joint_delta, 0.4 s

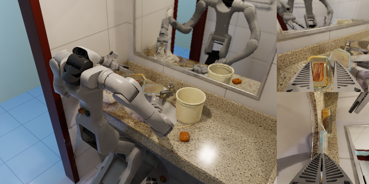R joints -59 -36 -70 -79 -46 -5 -21, 613 49 24, 75 65 -14, 10 9 99, 1. L joints 85 22 -20 -122 5 57 -56, 600 286 166, 76 -41 -50, -47 -88 0, 73. Camera -623 -839 1087, 63 53 -56, 64 -77 0

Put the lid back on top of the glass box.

R493462513427507480534499 L500500500500500500500502
